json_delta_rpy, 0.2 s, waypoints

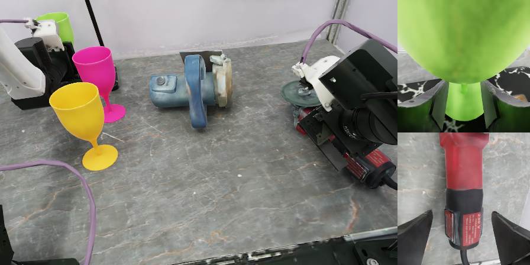R 197 -257 88, 73 -13 -67, 30 -82 49, 80. L 606 381 56, 100 5 -7, 5 -100 0, 45. Camera -144 24 441, 73 -2 -68, -6 -100 -4

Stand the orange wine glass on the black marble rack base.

{"right": {"position": {"x": -0.1, "y": 0.2, "z": -0.2}, "rotation": {"roll": 0.1, "pitch": 0.1, "yaw": 0.0}, "grip": 0.92}, "left": {"position": {"x": -0.9, "y": -0.1, "z": -0.7}, "rotation": {"roll": 0.0, "pitch": -0.1, "yaw": 0.0}, "grip": 0.52}}
